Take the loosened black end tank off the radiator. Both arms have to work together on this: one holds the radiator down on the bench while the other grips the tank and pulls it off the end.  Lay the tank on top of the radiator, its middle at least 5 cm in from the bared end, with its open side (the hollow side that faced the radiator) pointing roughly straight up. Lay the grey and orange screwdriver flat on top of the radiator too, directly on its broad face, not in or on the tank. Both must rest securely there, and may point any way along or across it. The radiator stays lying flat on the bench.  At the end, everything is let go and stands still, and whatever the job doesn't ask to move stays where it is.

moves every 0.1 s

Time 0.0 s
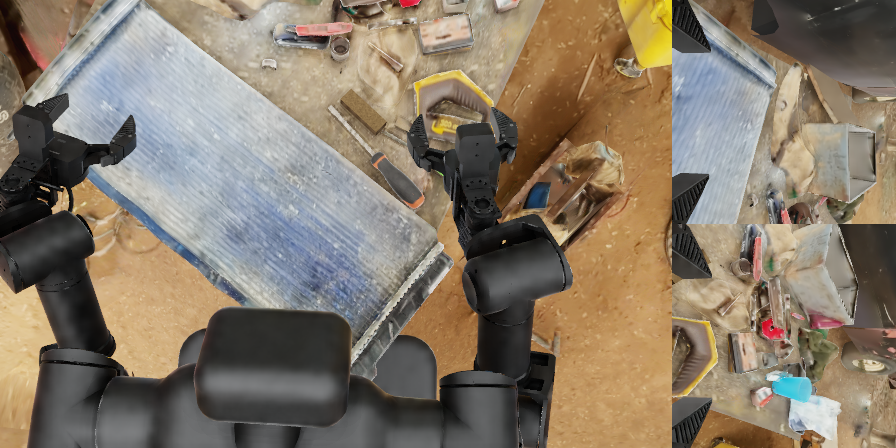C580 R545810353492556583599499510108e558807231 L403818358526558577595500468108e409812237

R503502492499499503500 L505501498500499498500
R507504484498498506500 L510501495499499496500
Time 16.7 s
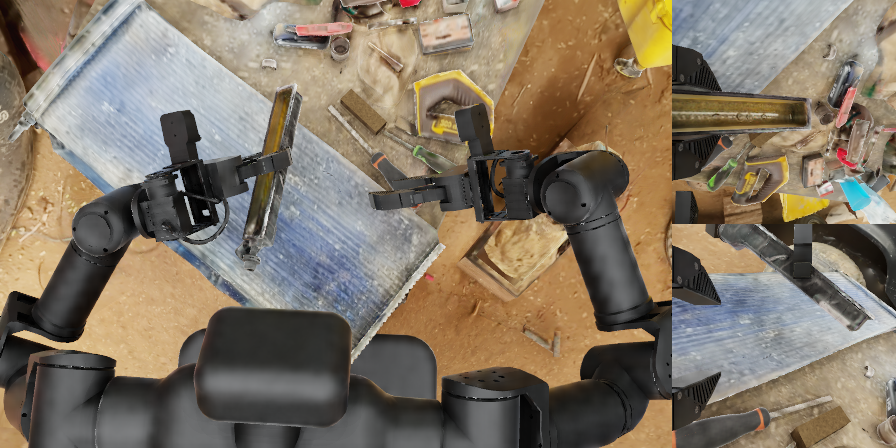C580 R516828320423563506559569542067e597778248 L475821335554574541582442497038e387803248

R505509515508492478500e498485532 L473507509503492518490
R504508514508492478500e497483533 L472507510504491519490
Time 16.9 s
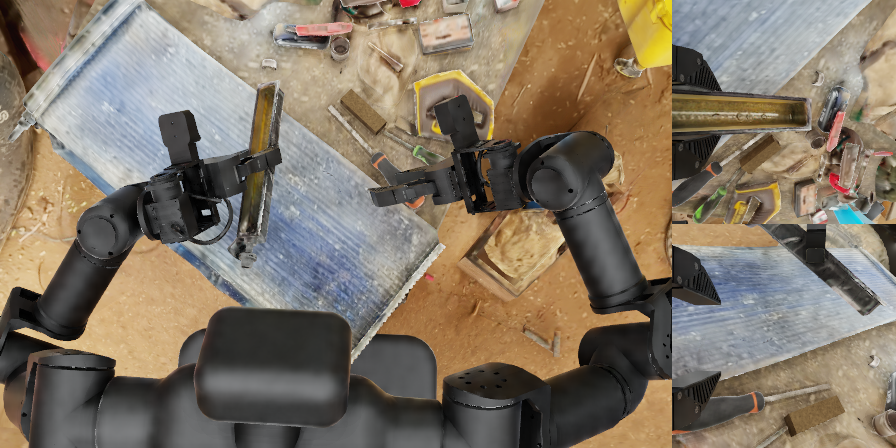C580 R517831324437577506569553550067e595776256 L467824337537580547590457502038e387803250

R507510514507492477496 L472507510504491519490
R505509513506492478500 L474507510504492518490e496495513
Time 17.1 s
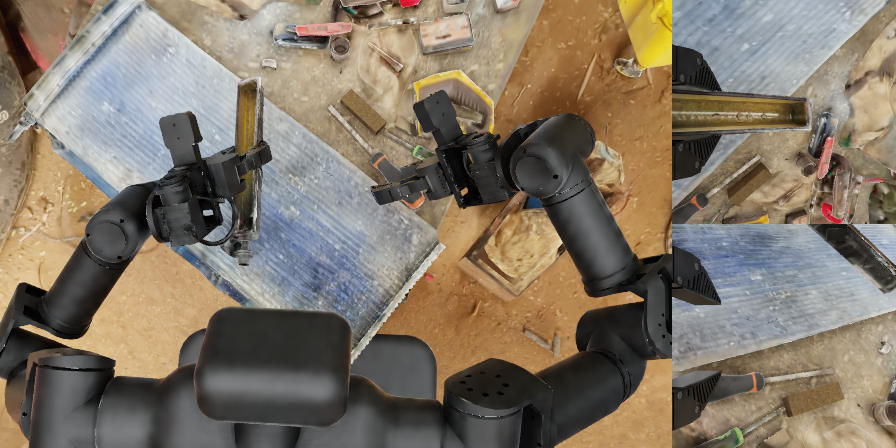C580 R519833326450587507574538556066e593774263 L461825339523583551595470507038e387803251

R504508515507492478495 L472508510503491518490e495493514
R504509515507492478500e486483534 L471508510503491519490
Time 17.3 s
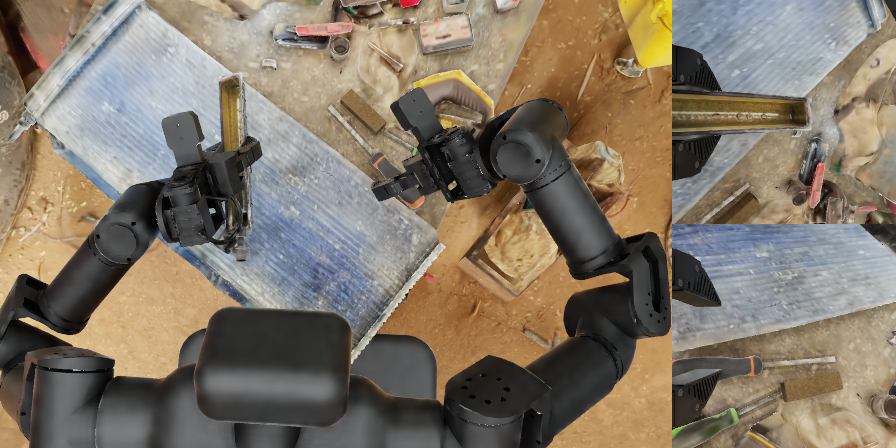C580 R520835329464593509576523561064e590773269 L455827341508584554597482513038e385800255

R503508513505493481500e489480530 L477512508503493517490
R506508512505494482500 L479515508503494515490
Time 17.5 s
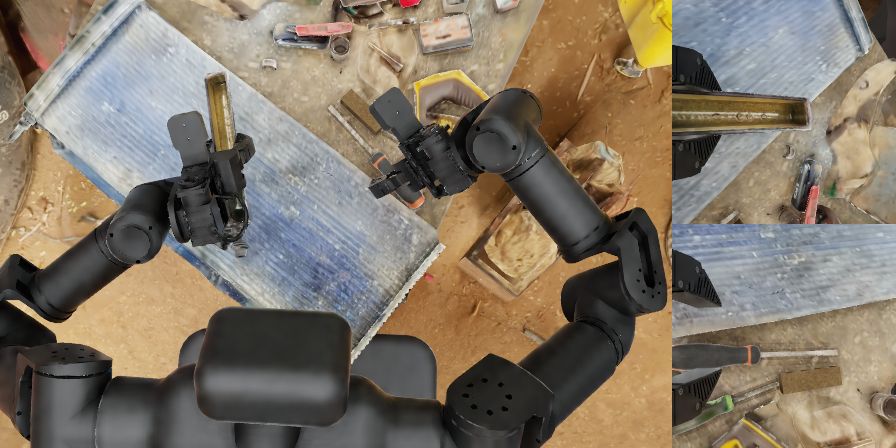C580 R522837332477597512575510565063e587769275 L451829343496583555598492519038e380794261

R504506509504496487500 L485523504501497511490
R501505505502497491500 L489527504501498508490
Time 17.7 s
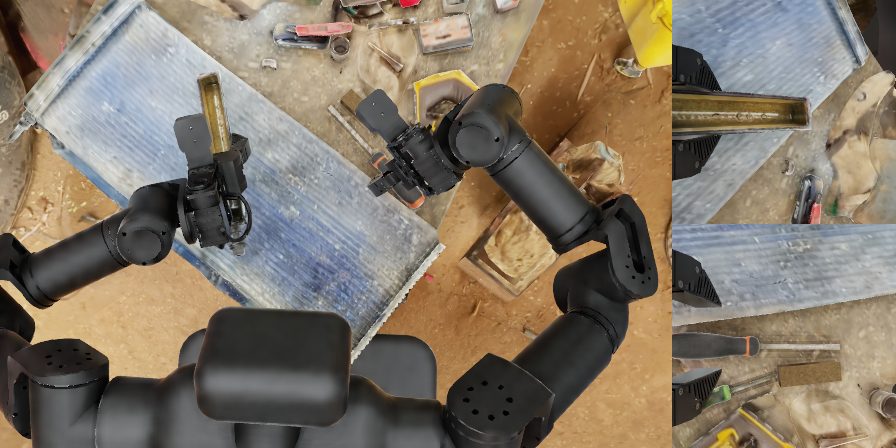C580 R522838333484598514574502567063e585768278 L448834344489582556598499520038e376789266

R503503503501498495500e502484509 L495527501500499503490
Re506481506 L498524499
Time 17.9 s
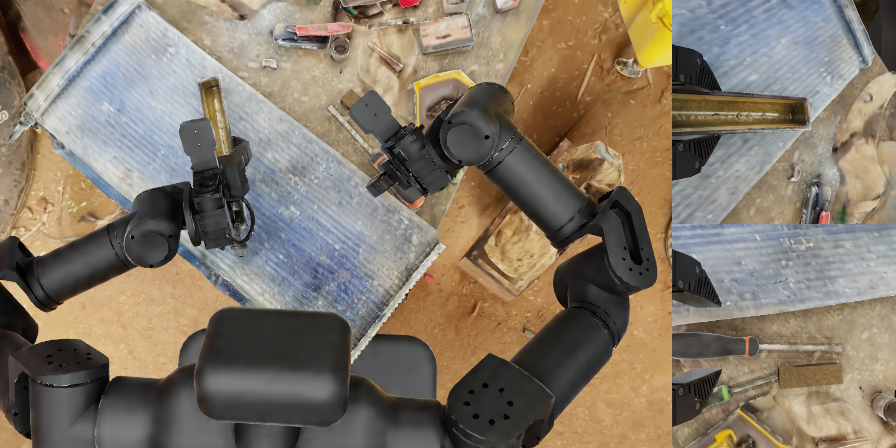C580 R521839333486598513573502568063e584767279 L448838344488582556598500520038e377789266

R505498502 L497518500
R502499501 L498514500
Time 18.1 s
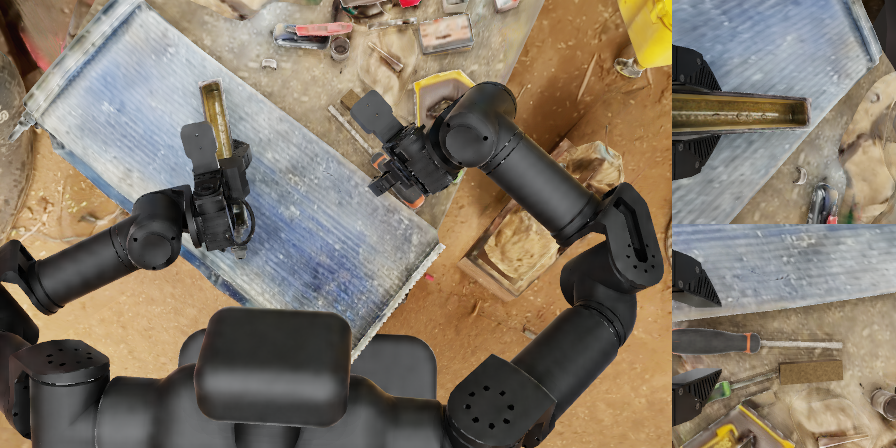C580 R522839333487598514573500569063e586764280 L448842344488582556598500520038e377790264

L498508501
Re505485503 L498506501
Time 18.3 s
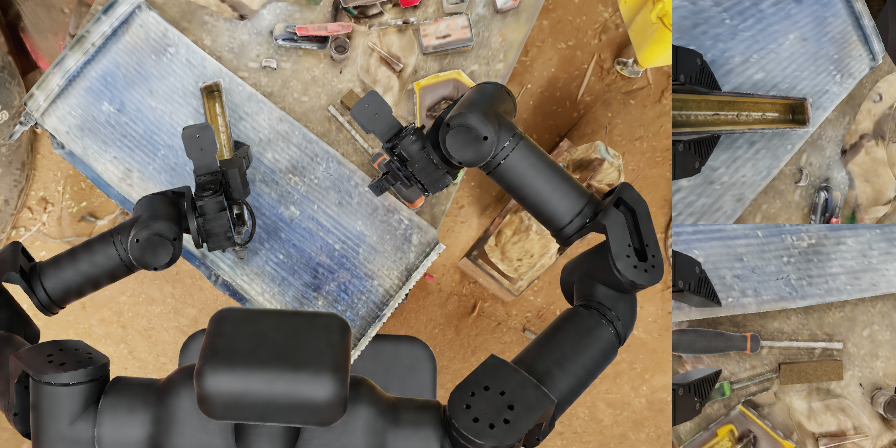C580 R522839333486598514573501569063e586763280 L448843344488582556598500520038e377791264

Re505485503 L498503501
R504499501 L498503500
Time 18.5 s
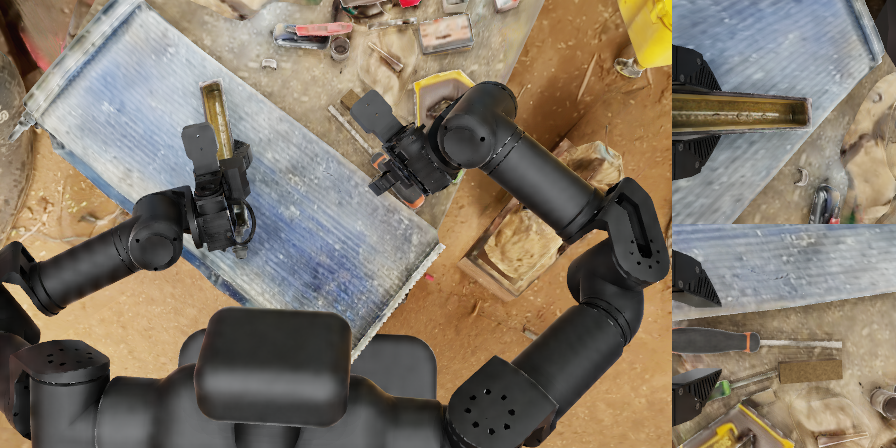C580 R523839334487598514573500569063e587761281 L448843344488582556598500520038e377791264

L498502500
L498502500
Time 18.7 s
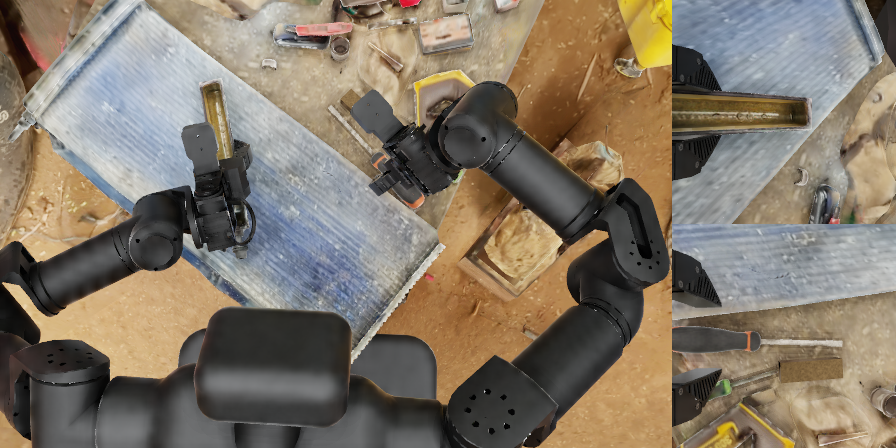C580 R523839333487598514573500569063e587761280 L448843344488582556598500520038e377791264

L498502500
L498502500
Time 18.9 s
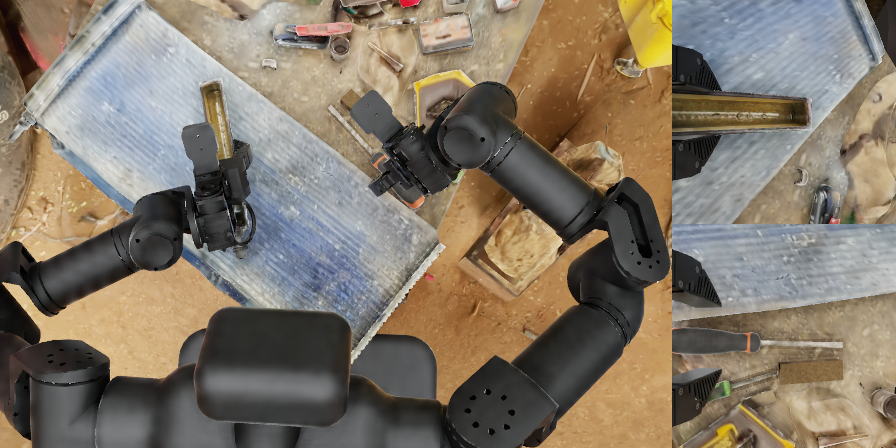C580 R522839333487598514573500569063e587760281 L448843344488582556598500520038e377791264

L498502500
L498502499
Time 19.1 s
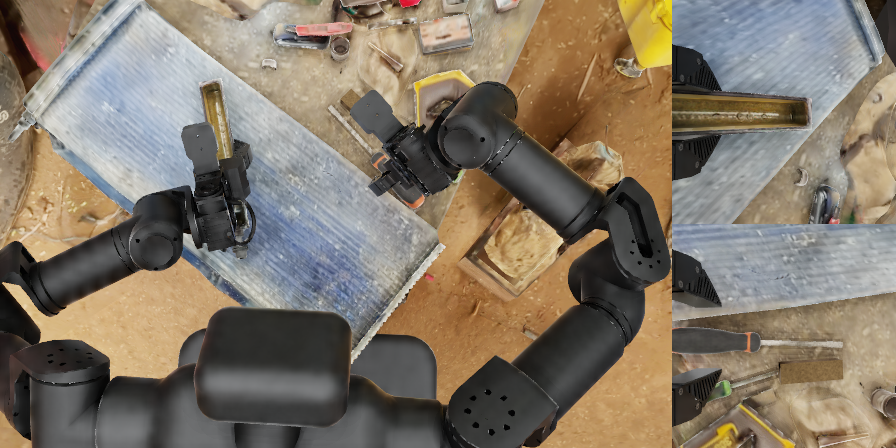C580 R522839333487598514573500569063e587760281 L448843344488582556598500521038e377791264

L498502499
L499502499
L499502499
L499502499
L499502499
R500503502498501503494 L499501499
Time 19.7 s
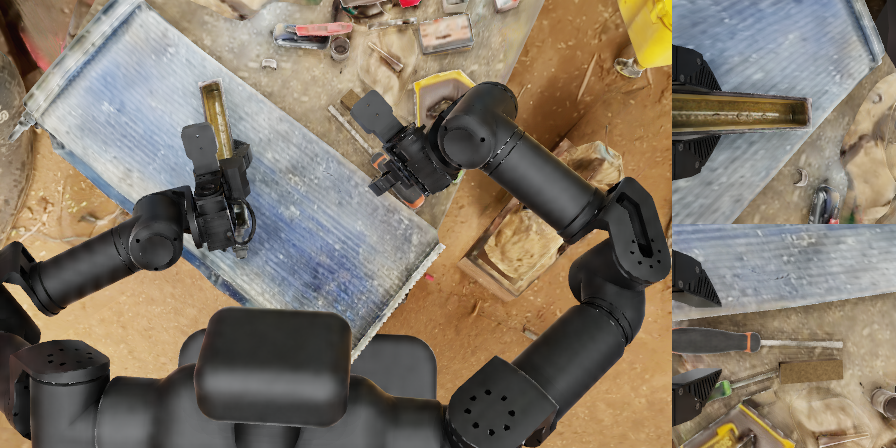C580 R522839333486598513573501569062e587760281 L448843344488582556598500521038e377791264

R500506504495501505494
R503511509492503508485 L499501499500500500514
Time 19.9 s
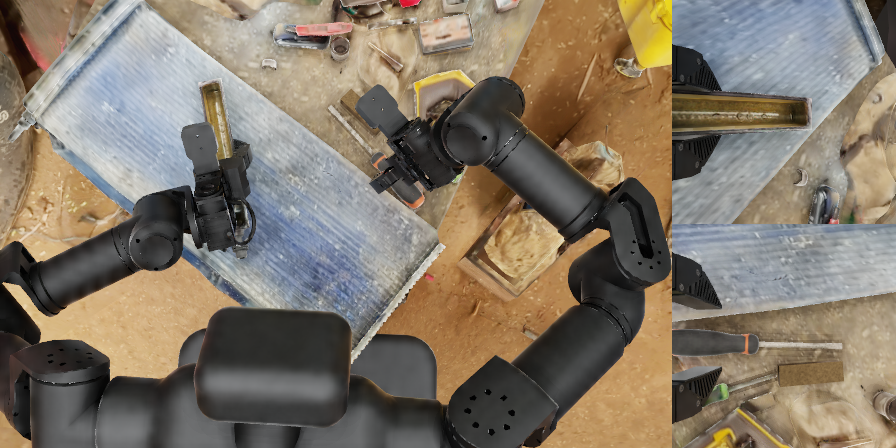C580 R522840334481598509573508568057e587760281 L448843344488582556598500521038e377791264

R502514510490503511488e499492505 L499501499500500500512
R503516510490503511482e499490506 L499501499500500500525
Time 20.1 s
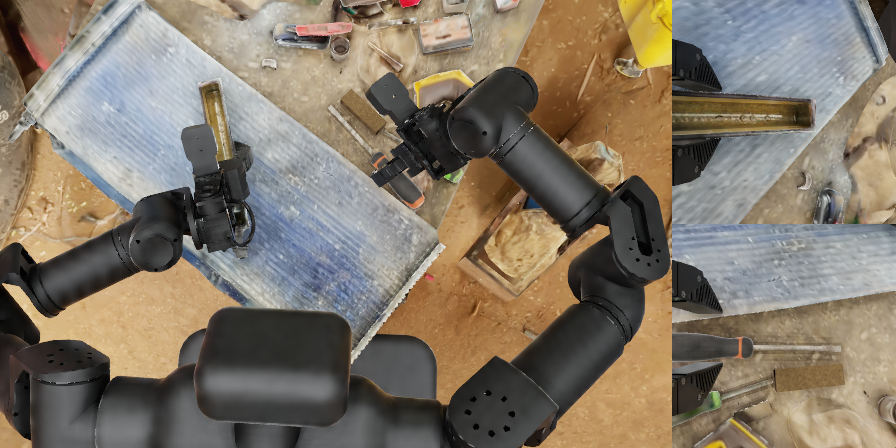C580 R521843336472596502573520566048e587759281 L447845343488582556598500521047e377791264

R506516511491502509488 L501496502501500500519
R501518507494502505492 L501488502501500500512
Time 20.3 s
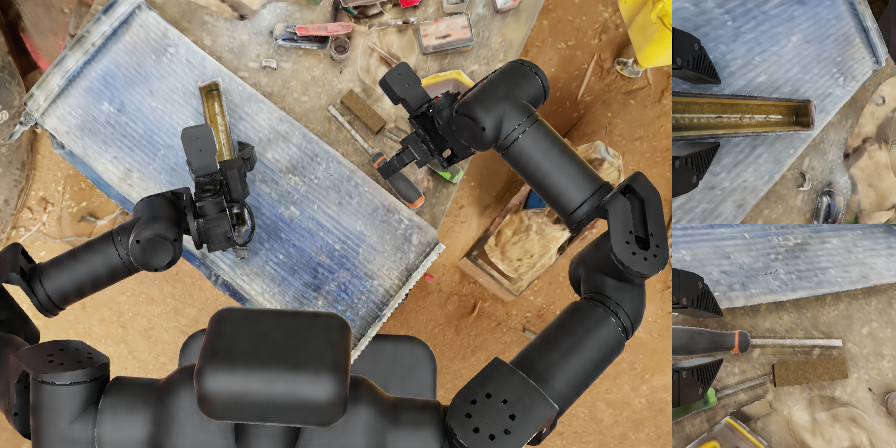C580 R522846338467594497572527563040e586758283 L447844343487582556598501521060e377791264

R496520503497501502500 L502481502501500500505
R493519499 L499467503501502499500
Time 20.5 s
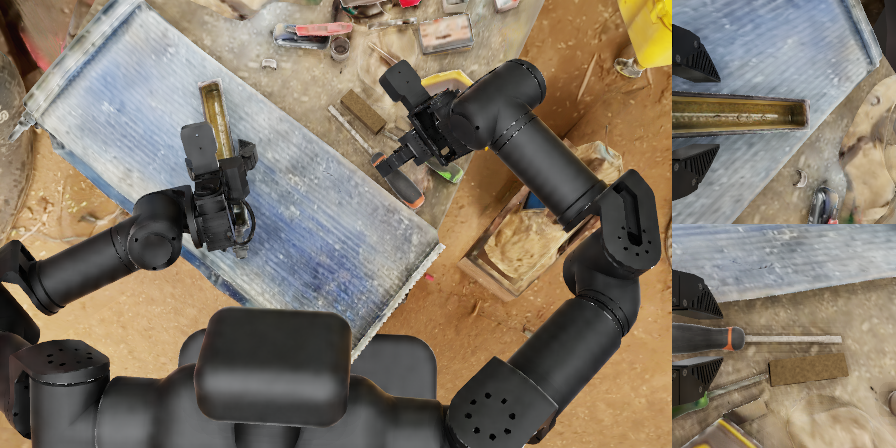C580 R521850339465594496572529563039e585759283 L447840343488582555598501521062e376790265

R496518497 L496457503500504499500
R496514498 L490453506502509500500
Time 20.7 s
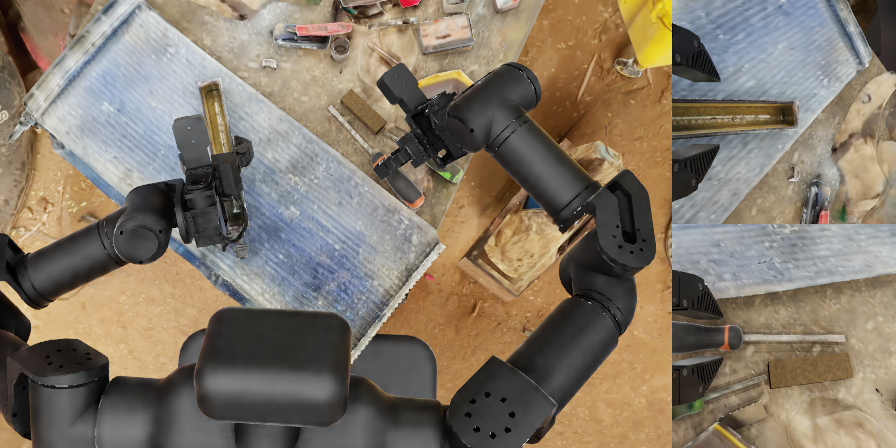C580 R520853338465594496572529563039e584760284 L446832343491583555599500516062e373786266

R496511498 L487457506502514500500e468459505
R497508498 L485467506502512500500e470460503
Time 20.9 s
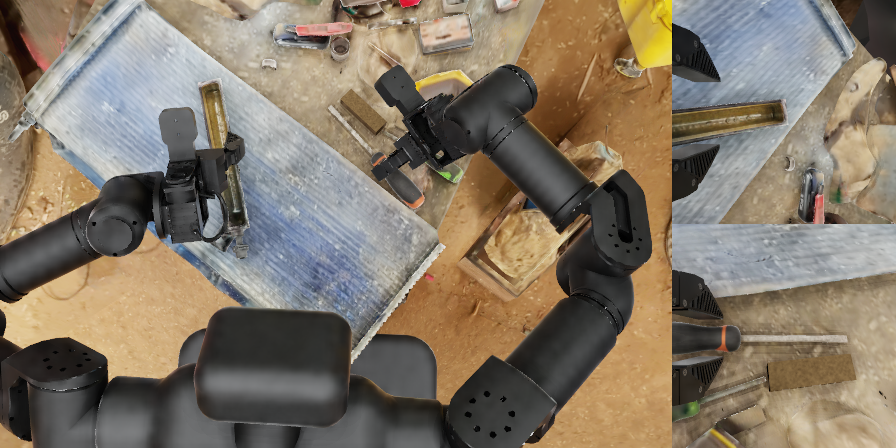C580 R519854338465594496572530563039e583761284 L443825344496583556600500507063e367778267

R499506499 L488473506502509500500
R500504499e500496502 L496487502501505500500
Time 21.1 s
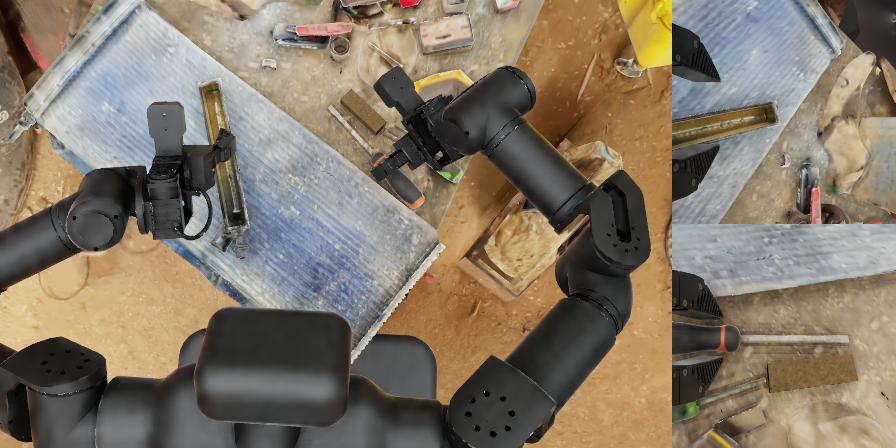C580 R519855338465594495572530563039e583761284 L442821344499582557600500501063e364773267

R500502499e501496502 L498493503
R502501501 L501498500
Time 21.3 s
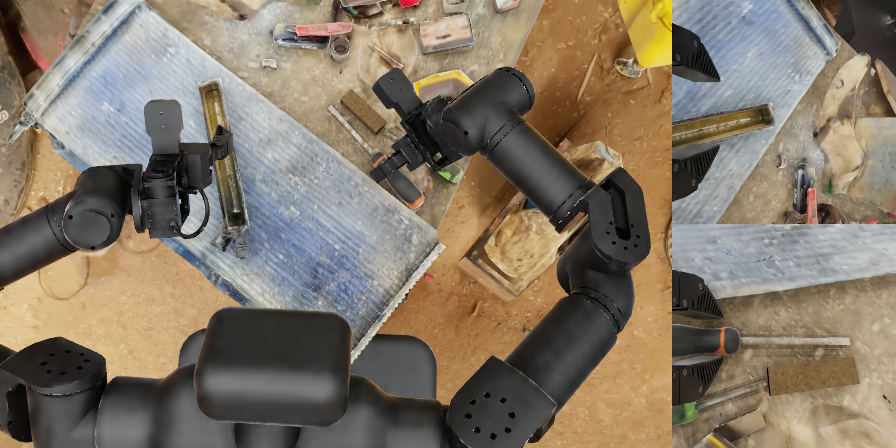C580 R519855338465594495572530563039e583760284 L441820345499582557600500501063e363772267

R502500501
hold
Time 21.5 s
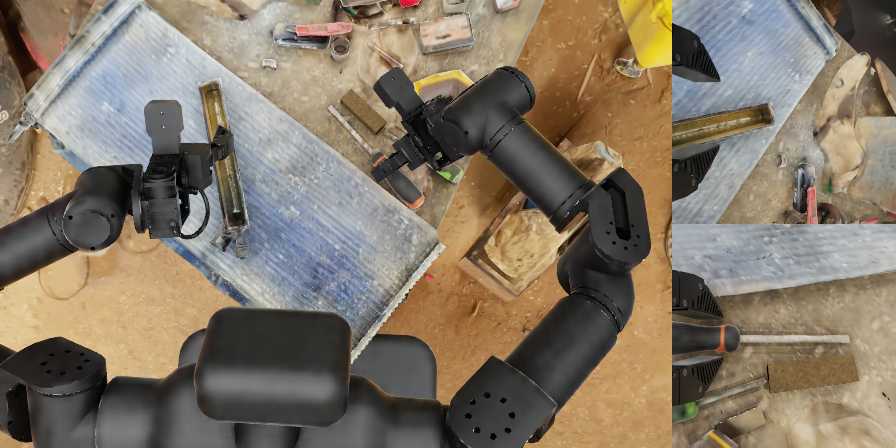C580 R519855338465594495572530563039e583760284 L441820345499582557600500501063e363772267

hold
hold
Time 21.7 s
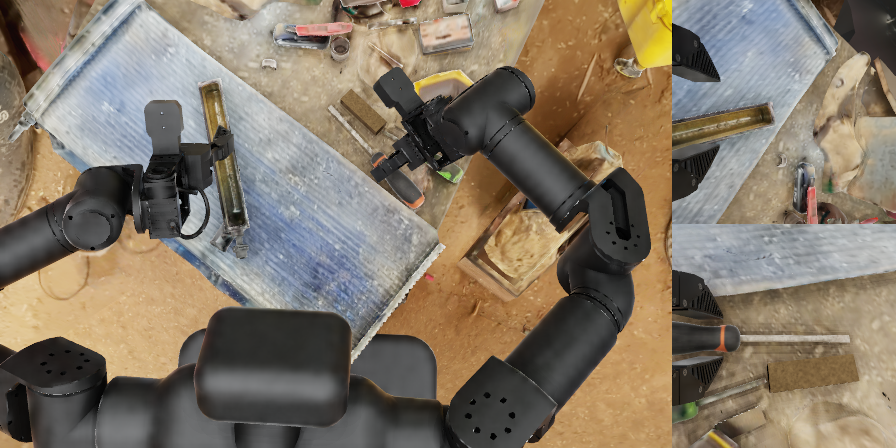C580 R519855338466594495572530563039e583760284 L441820345500582557600500501063e363772267

R500501500500500500462
R500501500500500500462
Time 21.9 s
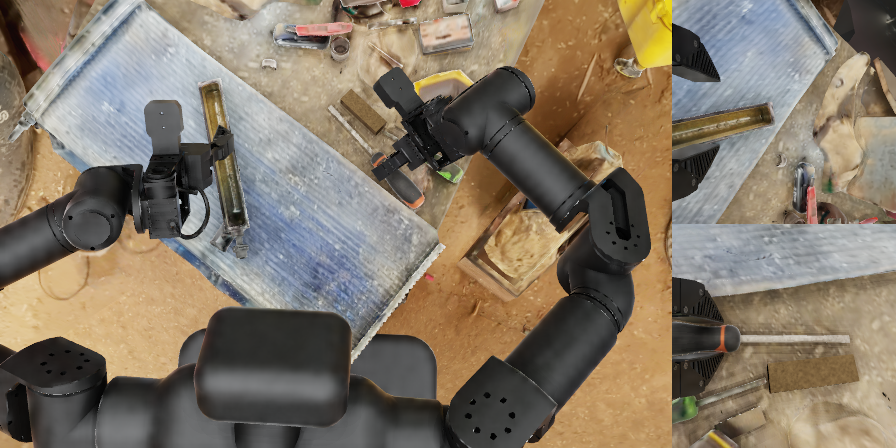C580 R519855338465594495572530563028e583760284 L441820345500582557600500501063e363772267

R500500500500500500471
R500500500500500500475
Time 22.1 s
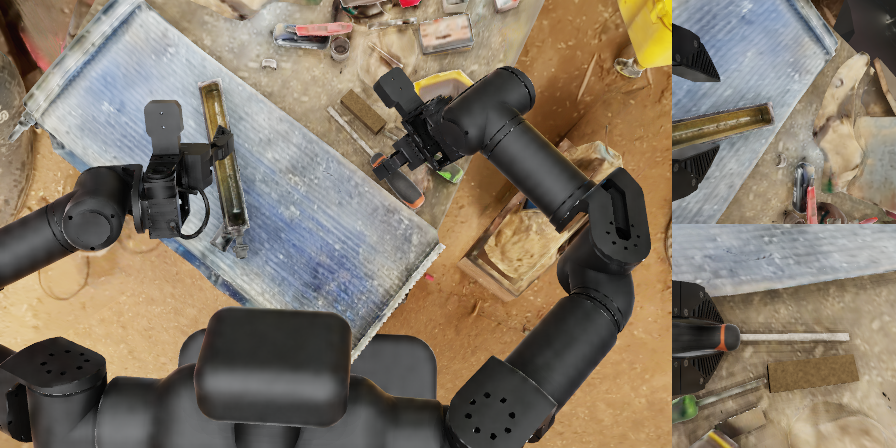C580 R519855338465594495572530563026e583760284 L441820345500582557600500501063e363772267

R500500500500500500475
R500500500500500500475
R500493500
R501485500
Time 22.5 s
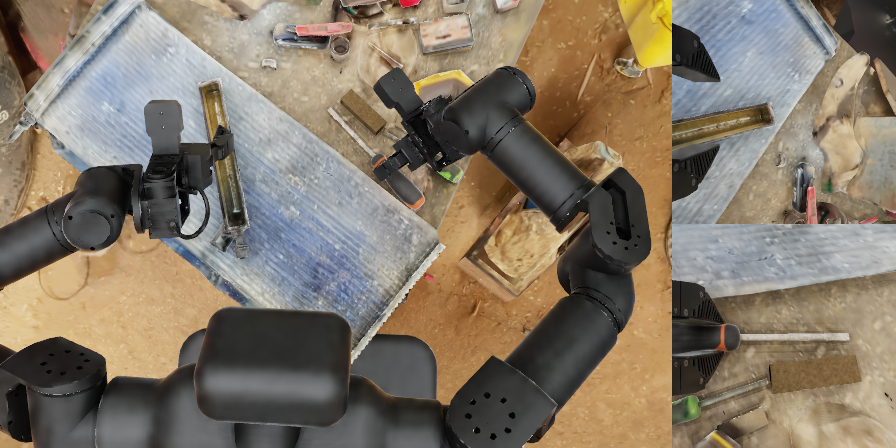C580 R520855337466594495572530562026e583760284 L441820345500582557600500501063e363772267

R501469503
R500457505
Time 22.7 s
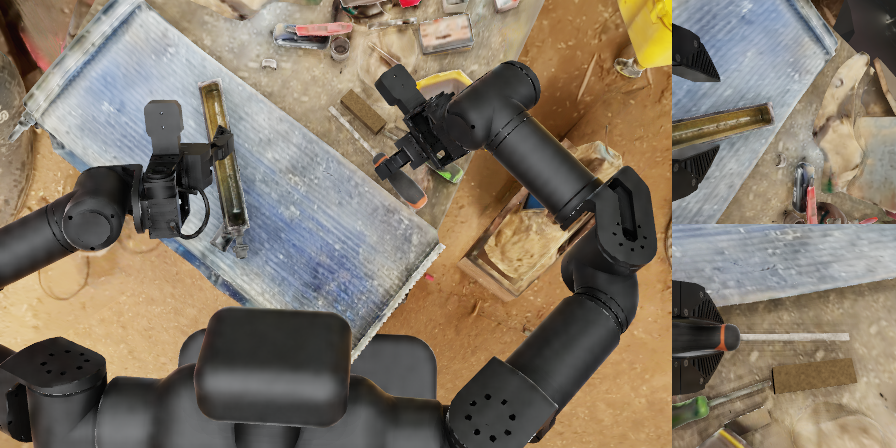C580 R520849337466594494572530562026e584758284 L441820345500582557600500501063e363772267

R492456496502499500490
R484462485503499499490
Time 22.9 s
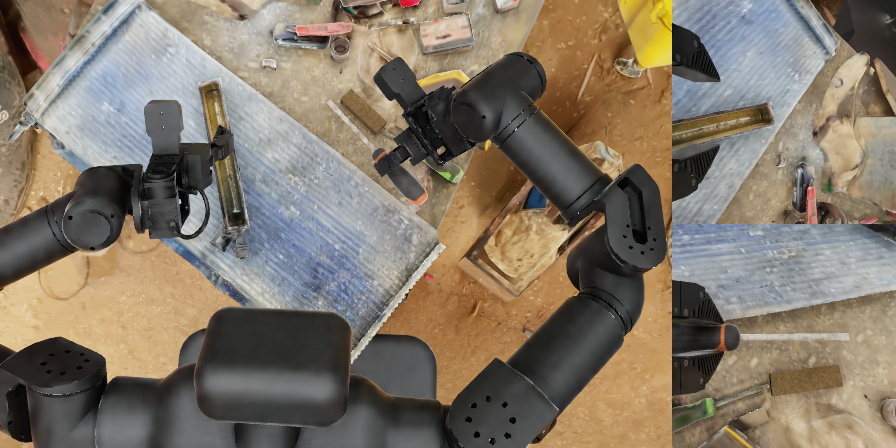C580 R518840335467594496573528563026e585756284 L441820345500582557600500501063e363772267

R473478466503497498490
R466491455503497497490e507501494
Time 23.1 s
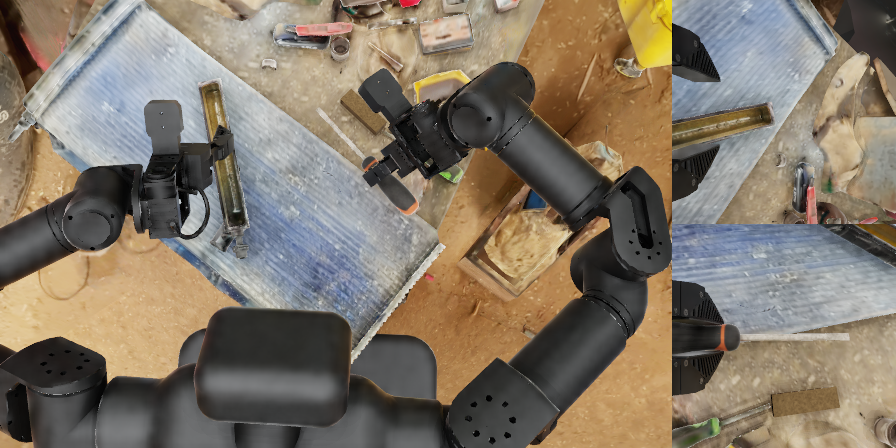C580 R513837329469595498573525564026e587756283 L441820345500582557600500501063e363772267

R462499446502496497490e504504495
R465500446502496497490
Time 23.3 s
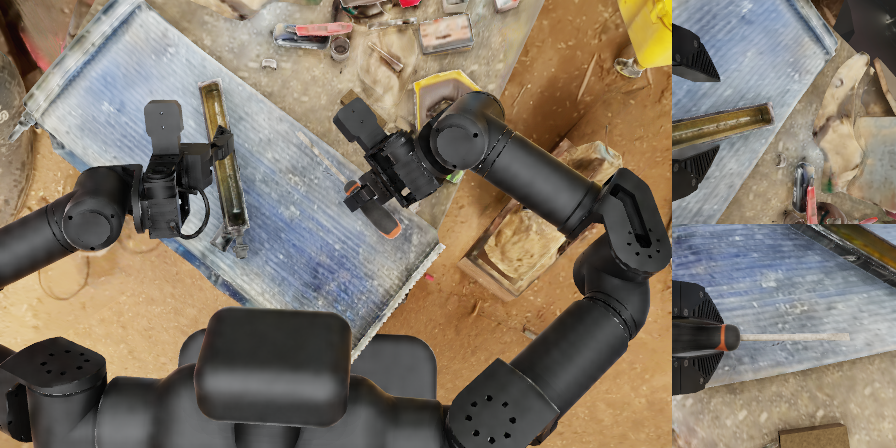C580 R506836319472596499572522566026e587757282 L441820345500582557600500501063e363772267

R471506456502497498490
R477514465501497499490
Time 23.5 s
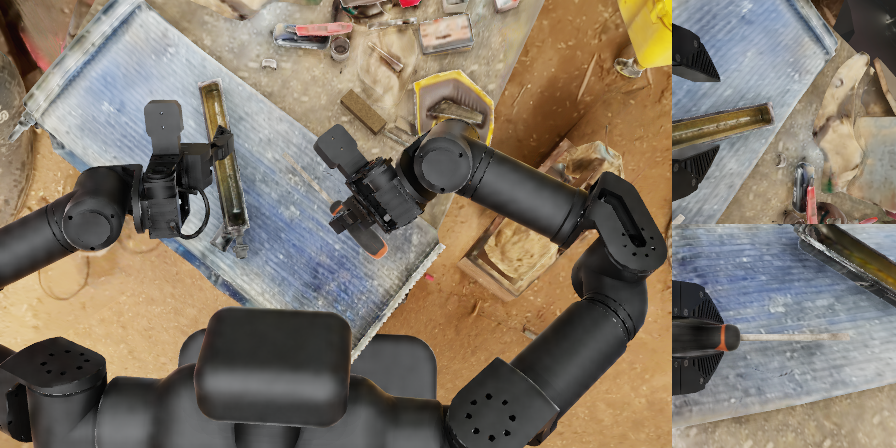C580 R500838311473596500571520567026e587759282 L441820345500582557600500501063e363772267

R487518480
R494519491
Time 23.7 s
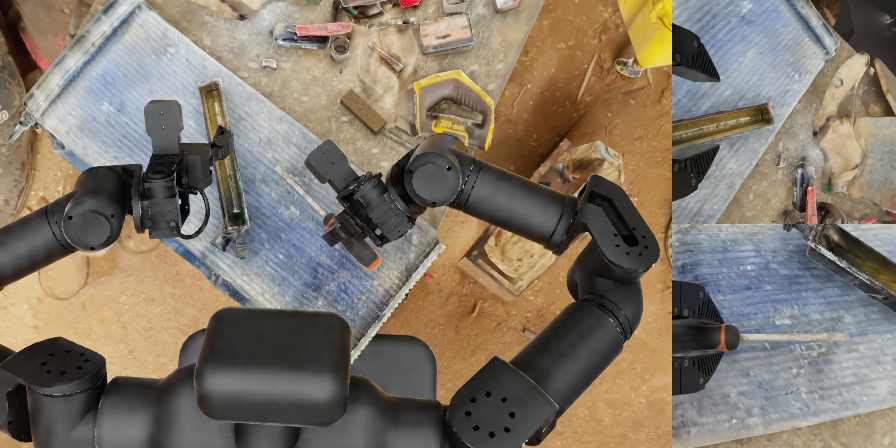C580 R498842308473596500570520568026e586761281 L441820345500582557600500501063e363772267

R498515498
R498512498
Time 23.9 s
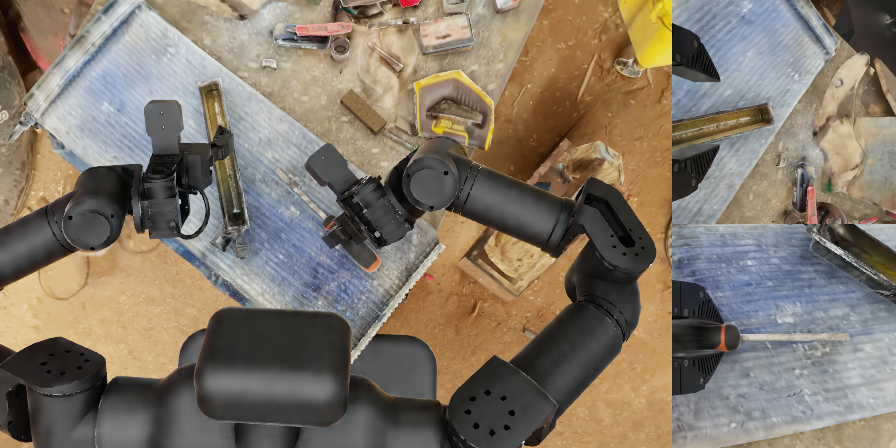C580 R498845307473596500570520568026e585763281 L441820345500582557600500501063e363772267

R499508499
R499505499
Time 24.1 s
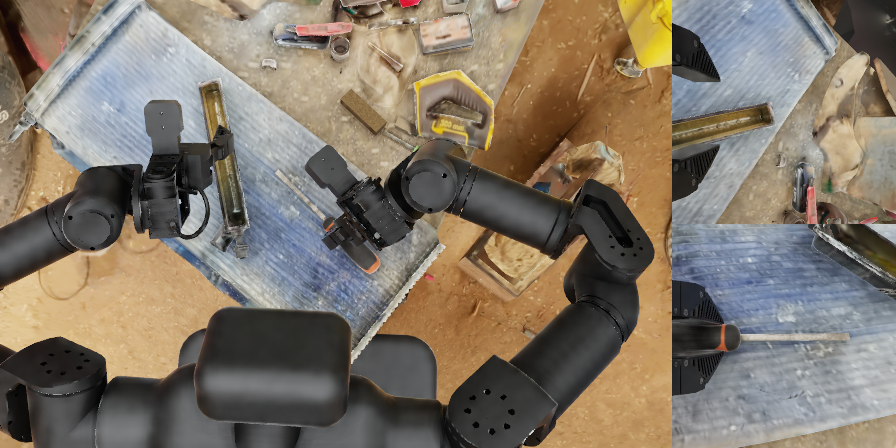C580 R498846307473596500570520568026e585763280 L441820345500582557600500501063e363772267

R499502500
hold
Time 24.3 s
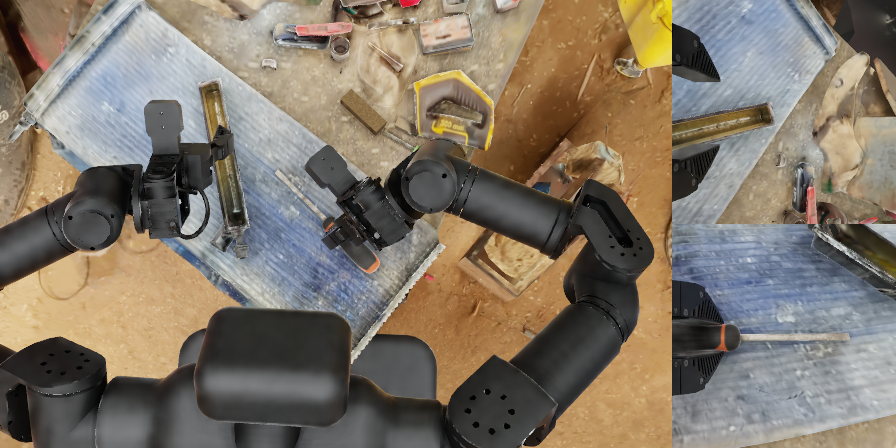C580 R498846307473596500570520568026e585763280 L441820345500582557600500501063e363772267

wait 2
R500501500500500500529
R500501500500500500529
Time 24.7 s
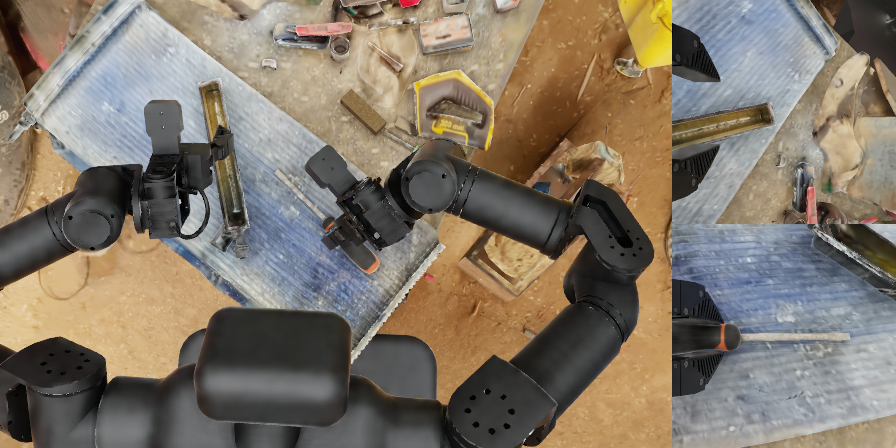C580 R498846307473596500570520568035e585764280 L441820345500582557600500501063e363772267

R500501500500500500526
R499500500500500500512
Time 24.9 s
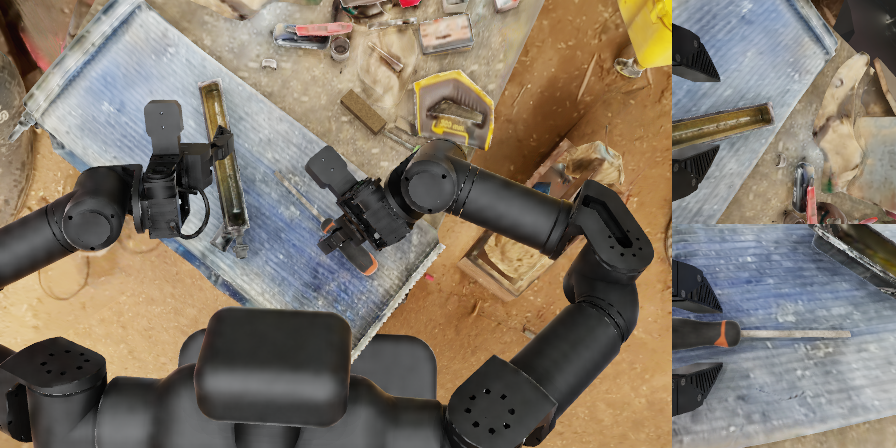C580 R498847307473596500570520568052e585764280 L441820345500582557600500501063e363772267

hold
hold
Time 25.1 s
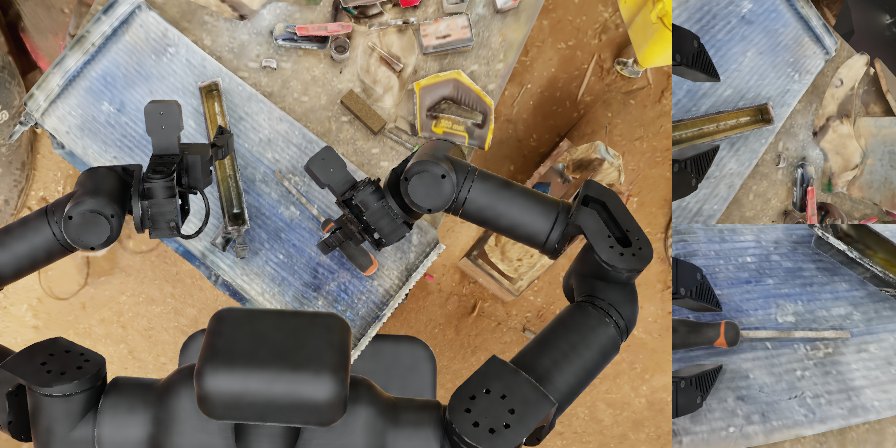C580 R498847307473596500570520568054e585764280 L441820345500582557600500501063e363772267

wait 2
R500492500
R500486501
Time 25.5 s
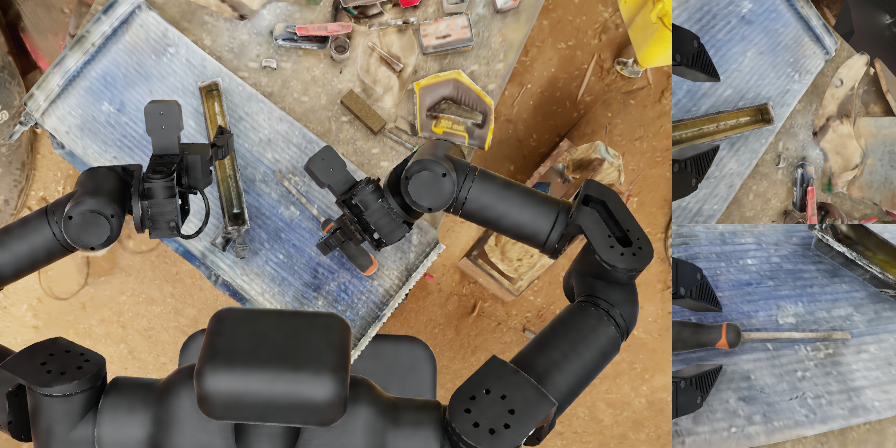C580 R498845307473596499571520568054e585763281 L441820345500582557600500501063e363772267

R501472502
R503461503
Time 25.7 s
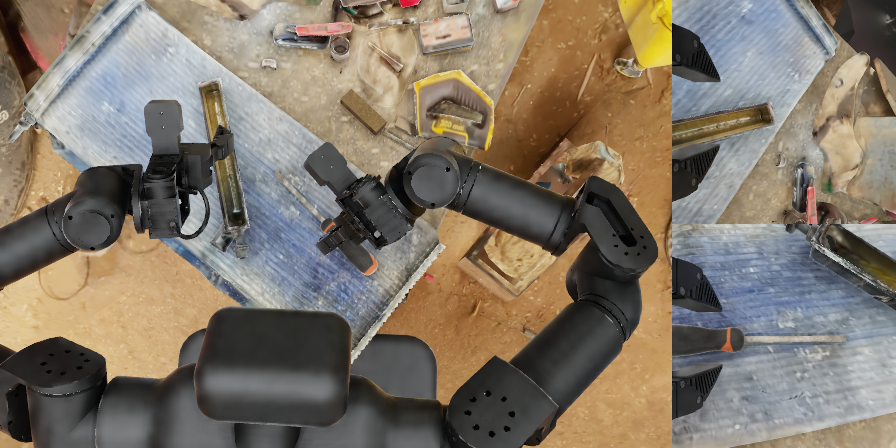C580 R498839306473596499571521568054e586760281 L441820345500582557600500501063e363772267

R508456506
R513458507
